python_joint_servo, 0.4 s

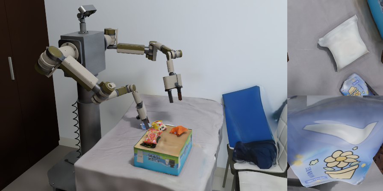R joints -45 104 -66 -153 -75 67, 414 101 23, 32 11 -94, -34 94 -1, 69. L joints 4 74 -66 98 -70 154, 610 111 241, 24 -17 -95, -43 -90 6, 84. Camera 1032 -1676 937, -32 88 -34, 94 34 0
right.servo_j([-0.784, 1.813, -1.153, -2.662, -1.306, 1.167])
right.gripper.move(0.069)
left.servo_j([0.074, 1.286, -1.152, 1.706, -1.227, 2.689])
left.gripper.move(0.084)

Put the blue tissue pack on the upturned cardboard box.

right.servo_j([-0.765, 1.794, -1.194, -2.645, -1.317, 1.170])
right.gripper.move(0.064)
left.servo_j([0.073, 1.286, -1.156, 1.706, -1.227, 2.688])
